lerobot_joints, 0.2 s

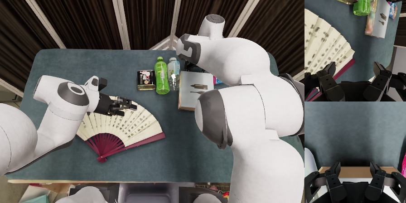R joints 15 44 -13 -94 13 130 -46, 658 -210 29, -10 0 -100, -4 -100 0, 62. L joints 1 -10 -4 -158 -68 129 -2, 372 103 160, 5 -72 -70, 11 -69 72, 77. Camera 147 -4 846, 37 1 -93, 6 -100 1
{"right_j1.pos": 14.8, "right_j2.pos": 43.6, "right_j3.pos": -13.2, "right_j4.pos": -94.2, "right_j5.pos": 12.5, "right_j6.pos": 130.5, "right_j7.pos": -46.4, "right_grip.pos": 72, "left_j1.pos": 1.0, "left_j2.pos": -10.0, "left_j3.pos": -4.3, "left_j4.pos": -157.6, "left_j5.pos": -67.8, "left_j6.pos": 129.1, "left_j7.pos": -1.6, "left_grip.pos": 91}

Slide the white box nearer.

{"right_j1.pos": 16.0, "right_j2.pos": 36.1, "right_j3.pos": -13.1, "right_j4.pos": -107.0, "right_j5.pos": 11.7, "right_j6.pos": 133.9, "right_j7.pos": -47.7, "right_grip.pos": 72, "left_j1.pos": -1.6, "left_j2.pos": -3.3, "left_j3.pos": -5.3, "left_j4.pos": -153.7, "left_j5.pos": -76.9, "left_j6.pos": 125.6, "left_j7.pos": 7.0, "left_grip.pos": 99}
